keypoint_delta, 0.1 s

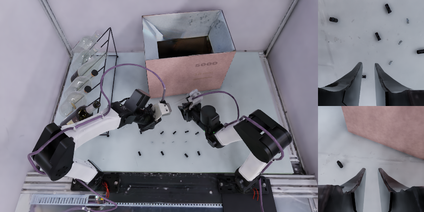R 82 867 514, -57 18 80, 82 1 57, 20. L -54 865 419, 56 80 22, 31 5 -95, 19. Camera 954, -2 86 51, 100 3 0

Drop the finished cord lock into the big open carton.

R484510495493511491499511498 L498506492466520445485525458
